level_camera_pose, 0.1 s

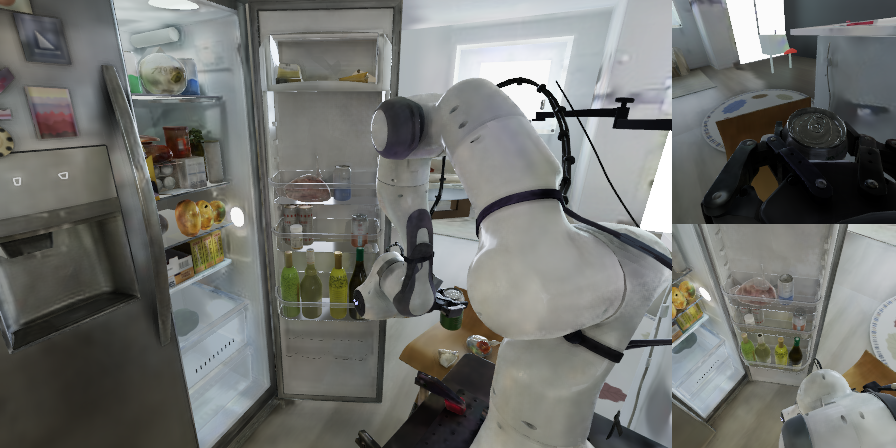R 362 525 875, 89 20 42, 41 8 -91, 67. Camera 1384, 0 32 95, 100 0 0
R590631469589520542541508409067

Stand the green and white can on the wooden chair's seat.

R598634469591524534534506406027
